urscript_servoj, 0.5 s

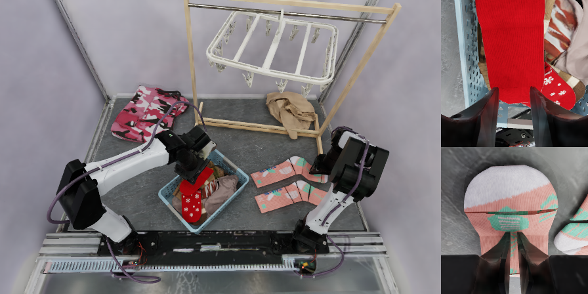R joints -28 104 65 -52 2 85, 287 -421 23, -2 -2 -100, -92 39 1, 7. L joints -48 86 71 -58 -4 -10, 199 89 132, 23 -17 -96, -61 -80 0, 32. Camera -193 1 891, 57 -2 -82, -1 -100 2
servoj([-0.4935, 1.8149, 1.1389, -0.9017, 0.0357, 1.4845]) # right
rq_move(234) # right
servoj([-0.8318, 1.5078, 1.2378, -1.0051, -0.0632, -0.1749]) # left
rq_move(160) # left

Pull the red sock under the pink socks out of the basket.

servoj([-0.4713, 1.7830, 1.1116, -0.9008, 0.1089, 1.5040]) # right
rq_move(166) # right
rq_move(162) # left
